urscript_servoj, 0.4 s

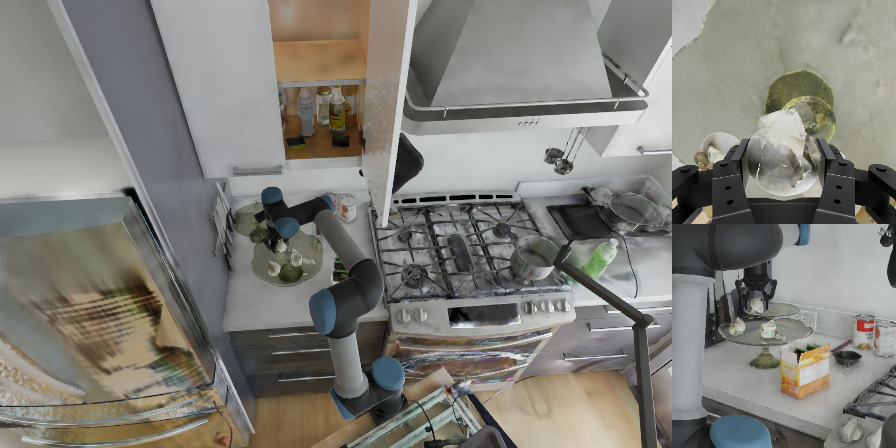R joints -181 -73 75 -92 -90 -13, 618 127 197, -1 -1 -100, 22 -98 0, 45. Camera -434 442 1503, 59 -32 -74, -48 -88 0
servoj([-3.1521, -1.2733, 1.3077, -1.6004, -1.5740, -0.2322])
rq_move(121)

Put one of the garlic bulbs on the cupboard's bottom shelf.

servoj([-3.1634, -1.3248, 1.3349, -1.6386, -1.5840, -0.2055])
rq_move(241)
